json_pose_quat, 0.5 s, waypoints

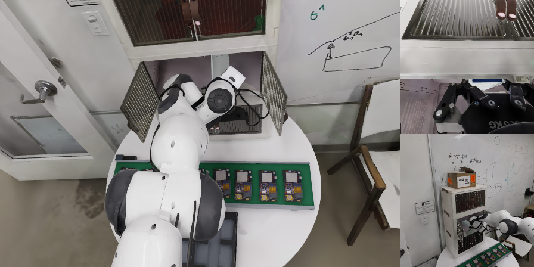R 895 -28 304, 73 11 -68, -15 99 0, 71. Camera 166 -185 1166, 50 20 -84, 14 -98 -15
{"arm": {"position": [0.895, -0.028, 0.304], "rotation": [0.401, -0.070, 0.913, 0.029], "gripper": 0.071}}

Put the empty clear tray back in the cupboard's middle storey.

{"arm": {"position": [0.895, -0.028, 0.303], "rotation": [0.398, -0.069, 0.914, 0.031], "gripper": 0.087}}
